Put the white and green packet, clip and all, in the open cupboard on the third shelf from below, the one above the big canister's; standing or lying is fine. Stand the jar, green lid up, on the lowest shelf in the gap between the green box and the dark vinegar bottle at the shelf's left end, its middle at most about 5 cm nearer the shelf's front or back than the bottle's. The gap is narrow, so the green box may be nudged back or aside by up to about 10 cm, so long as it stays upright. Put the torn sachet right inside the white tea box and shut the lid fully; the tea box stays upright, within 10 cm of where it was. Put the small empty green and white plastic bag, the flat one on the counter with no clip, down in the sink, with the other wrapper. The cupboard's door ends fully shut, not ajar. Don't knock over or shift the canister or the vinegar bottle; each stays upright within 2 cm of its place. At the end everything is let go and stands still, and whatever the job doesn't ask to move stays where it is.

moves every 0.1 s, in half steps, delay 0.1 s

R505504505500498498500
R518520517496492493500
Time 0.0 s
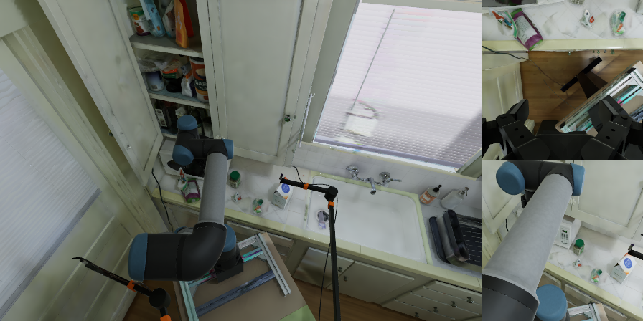C549 R452721427499600502595502469085

R538542535493484485500
R560566553489476478500
R579588565484470471500
R596608570479462466500
R610624569472456463500
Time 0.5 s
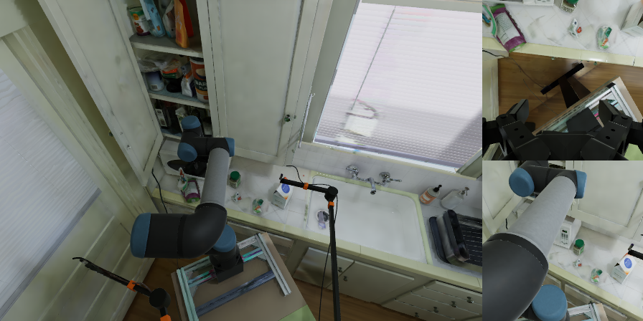C549 R465735439517598495598483488085

R622634565466450462500
R626642556459448459500
R629646543451444461500
R628646527445444462500
R625640511439444464500
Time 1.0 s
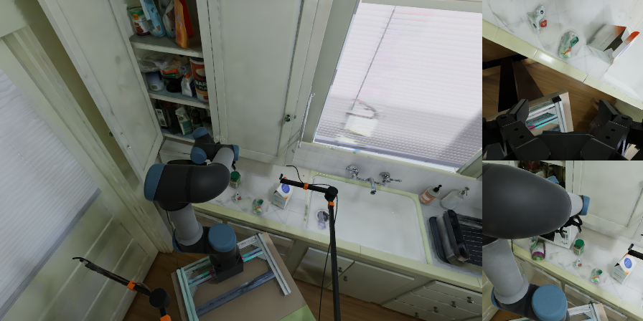C549 R490762451547586481586459531085

R616632496438448466500
R607620484434450469500
R595608474435456473500
R581594467435460475500
R566580464441466480500
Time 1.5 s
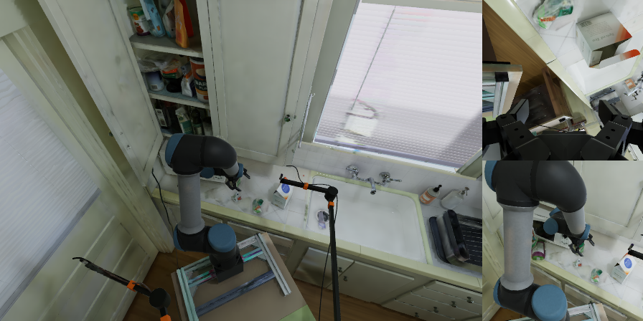C549 R517791450578555471551471581085

R553564462447472482500
R542550465456478487500
R529536472465484489500
R516522480476490495500
R508510488489496498500
